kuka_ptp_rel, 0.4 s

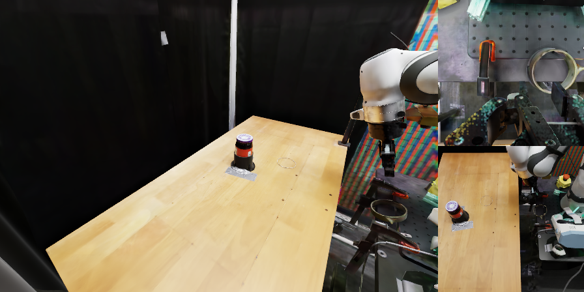R joints 3 -15 -7 -168 -3 129 -3, 220 -15 115, -39 0 -92, -3 100 2, 34. Camera 347 663 460, 55 -67 -50, -77 -64 0

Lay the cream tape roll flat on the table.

PTP_REL {A1 0.35, A2 7.25, A3 0.18, A4 -1.66, A5 0.81, A6 8.63, A7 0.14}
GRIP(34.5)
